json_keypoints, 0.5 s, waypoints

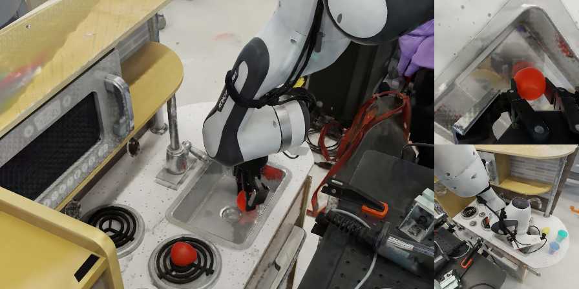R 555 -195 -37, -1 2 -100, -78 63 2, 43. Camera 212 517 816, 38 -65 -66, -86 -51 0
{"arm": {"points": [556.7, -197.7, 82.5, 579.5, -215.0, -38.2, 531.0, -175.5, -36.8]}}

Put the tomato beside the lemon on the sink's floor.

{"arm": {"points": [565.1, -202.1, 76.1, 573.4, -206.9, -44.0, 556.3, -192.8, -43.7]}}
